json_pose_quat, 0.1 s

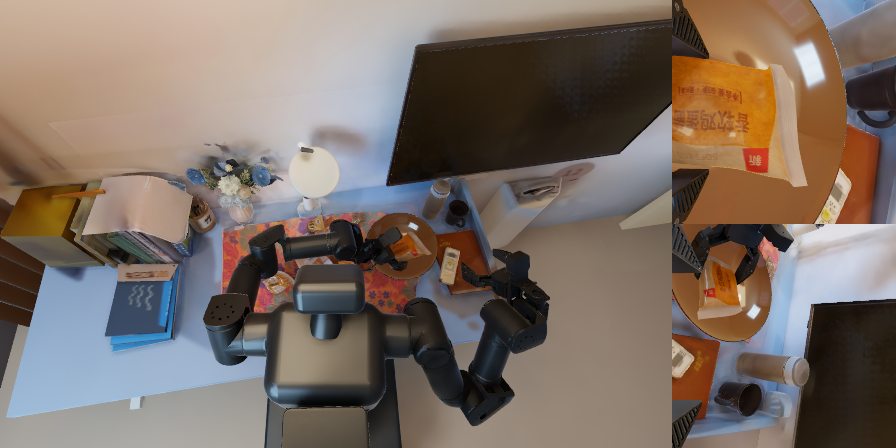R 271 -454 275, 76 30 -58, 38 -93 2, 108. L 396 -267 23, 33 -57 -75, -90 -44 -6, 98. Camera -154 -27 1282, 47 1 -88, 0 -100 -1
{"right": {"position": [0.271, -0.454, 0.275], "rotation": [0.079, -0.870, -0.175, -0.453], "gripper": 0.108}, "left": {"position": [0.396, -0.267, 0.023], "rotation": [0.161, 0.789, -0.505, 0.312], "gripper": 0.098}}

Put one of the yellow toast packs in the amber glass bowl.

{"left": {"position": [0.394, -0.267, 0.020], "rotation": [0.163, 0.790, -0.504, 0.308], "gripper": 0.108}}
